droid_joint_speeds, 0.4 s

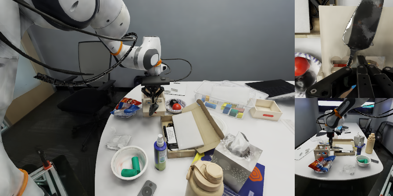R joints 6 29 9 -106 -6 135 -30, 623 155 143, 0 0 -100, -74 68 0, 0. Camera 134 -337 602, 57 63 -54, 72 -69 -5

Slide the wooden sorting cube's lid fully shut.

[0.11, 0.23, -0.01, 0.38, -0.01, -0.15, 0.07, 1.00]
